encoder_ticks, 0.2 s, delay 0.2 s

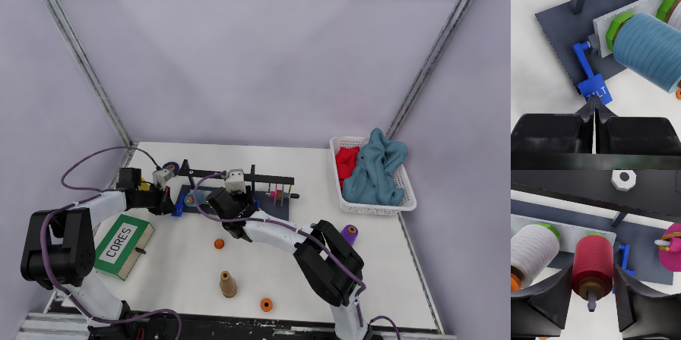R joints 51 116 81 -9 41 25, 394 19 94, 85 1 -52, 8 -99 11, 52. L joints 7 102 59 -16 36 21, 390 263 45, 48 -52 -70, -48 -83 29, 0. Camera -73 -54 849, 63 3 -77, 5 -100 0
2630,3364,2966,1944,2512,2330,52,2126,3210,2720,1867,2453,2283,0

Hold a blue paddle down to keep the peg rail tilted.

2629,3364,2941,1984,2513,2328,12,2126,3210,2720,1867,2453,2282,0
